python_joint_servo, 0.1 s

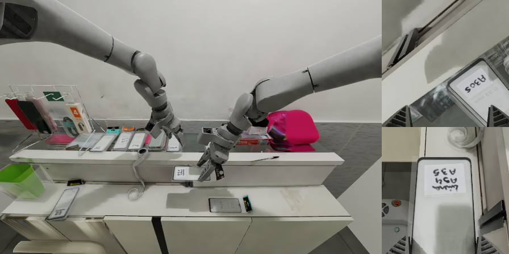R joints 73 -39 -138 -115 76 -26 27, 455 -20 54, 0 42 -91, 100 0 0, 70. L joints -79 24 144 -94 48 -38 -6, 611 96 95, 31 -18 -93, 61 79 5, 81. Base. Camera 60 21 541, 84 0 -55, 1 -100 1
right.servo_j([1.273, -0.673, -2.414, -2.003, 1.318, -0.449, 0.474])
right.gripper.move(0.070)
left.servo_j([-1.376, 0.425, 2.506, -1.641, 0.839, -0.667, -0.108])
left.gripper.move(0.081)
base.move(0.000, 0.000, 0.000)

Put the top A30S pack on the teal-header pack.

right.gripper.move(0.067)
left.servo_j([-1.303, 0.389, 2.469, -1.483, 0.649, -0.718, -0.273])
left.gripper.move(0.082)
